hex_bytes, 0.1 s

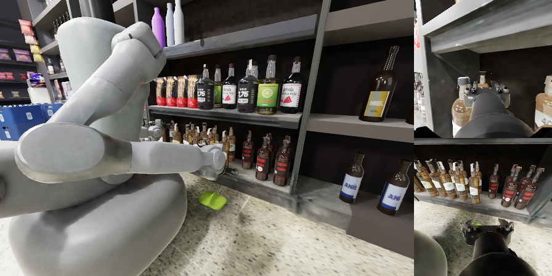R 89 390 688, 27 59 76, 95 -3 -32, 97. L -334 277 1367, 12 -2 99, 99 0 -12, 48. Camera 517, 0 29 96, 100 0 0

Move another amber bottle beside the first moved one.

8008008008008008000007FF7D97587B67FD7FD80F
